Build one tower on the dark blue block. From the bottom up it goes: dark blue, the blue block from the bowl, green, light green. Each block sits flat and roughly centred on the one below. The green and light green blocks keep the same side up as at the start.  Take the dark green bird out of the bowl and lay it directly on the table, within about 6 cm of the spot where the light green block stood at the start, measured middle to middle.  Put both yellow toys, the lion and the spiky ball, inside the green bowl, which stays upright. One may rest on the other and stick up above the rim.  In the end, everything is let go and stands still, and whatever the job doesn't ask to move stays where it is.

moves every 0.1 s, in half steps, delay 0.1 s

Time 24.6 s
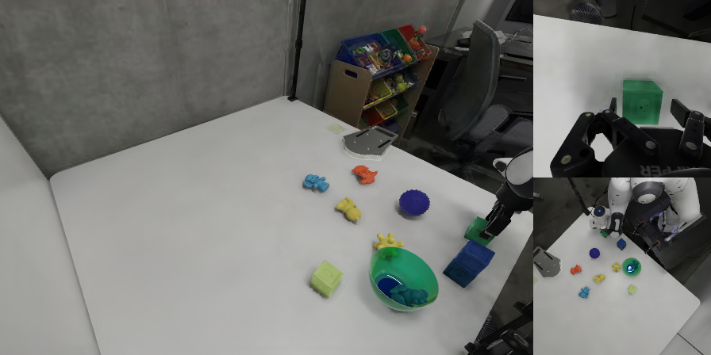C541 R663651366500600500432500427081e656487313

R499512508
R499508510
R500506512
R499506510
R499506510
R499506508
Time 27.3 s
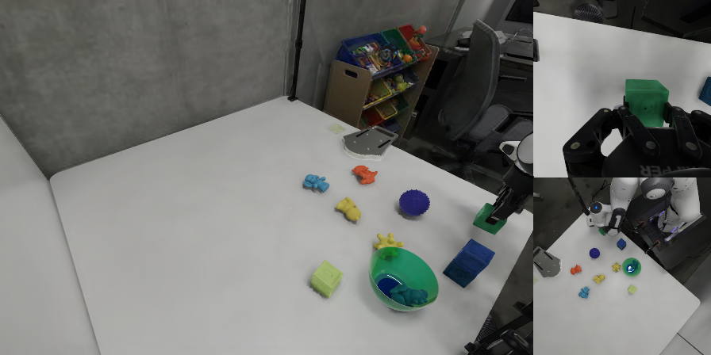C541 R662636369500600499433499426048e655478304

R420398404502512500490
R398418379502514500490
R388434364502516500490
R388442362502516500490
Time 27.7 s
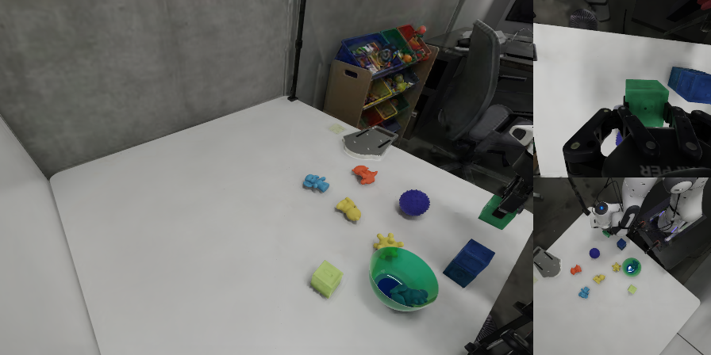C541 R650622358500600499429500430048e651467288

R406464380504514499490
R423482398504512501490
R450500430504510501490
R470512460506506501490
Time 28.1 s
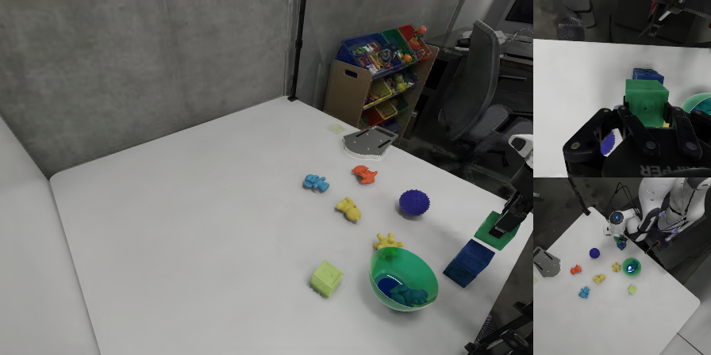C541 R635618340501600497425499434048e648461275

R486512484508504501490
R493506497506502501490
R496504503507502503490
R495502507507502503490
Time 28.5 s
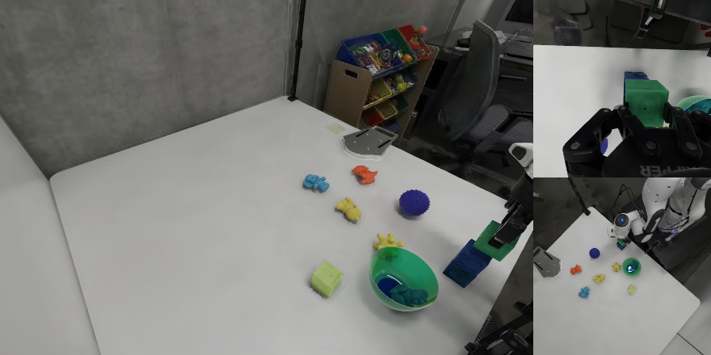C541 R633619336502600497424500435048e647461274

R495502507507502503490
R497502507507502503490
R496502503
hold
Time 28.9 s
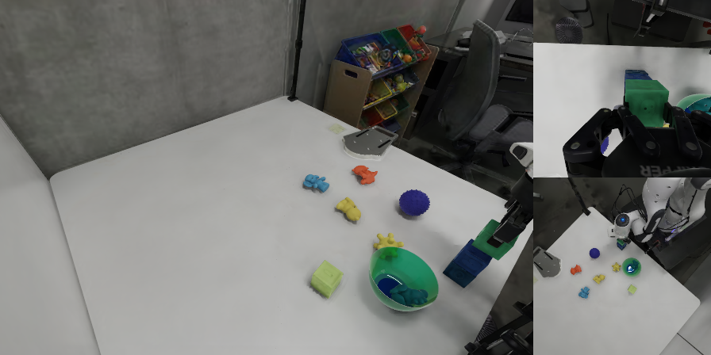C541 R632619337501600500424500435048e647461274

hold
hold
hold
hold
